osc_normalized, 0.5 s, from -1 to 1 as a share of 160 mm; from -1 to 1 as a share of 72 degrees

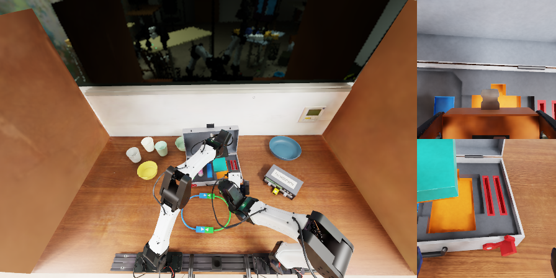R 320 -87 133, 86 -8 -50, -4 -99 10, 94. L 498 -12 134, 55 -4 -83, 11 -99 12, 64. Camera -75 20 878, 68 2 -74, 1 -100 -2

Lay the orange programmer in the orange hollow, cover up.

[-0.149, -0.702, -0.119, 0.101, 0.208, -0.275, -1.00, 0.019, -0.131, -0.085, 0.052, -0.057, -0.020, 0.53]
